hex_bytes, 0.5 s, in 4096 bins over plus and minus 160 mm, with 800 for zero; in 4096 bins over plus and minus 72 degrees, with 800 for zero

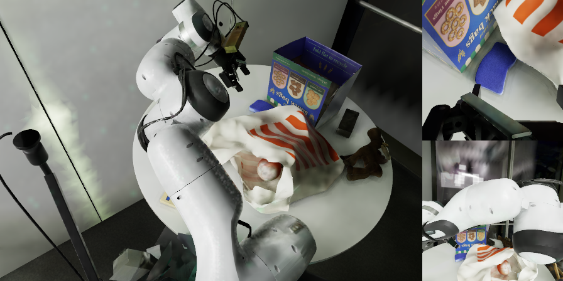R 134 721 906, 62 77 -15, -33 8 -94, 87. Camera 868, 1 75 66, 100 -2 0

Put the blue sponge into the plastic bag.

7FF7F8807800800800000
